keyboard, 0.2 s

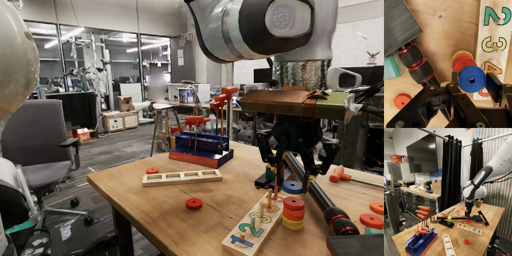R 179 194 402, 1 100 2, -79 -1 61, 36. Camera 277, 0 21 98, 100 2 0

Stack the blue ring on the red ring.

> s1 x36
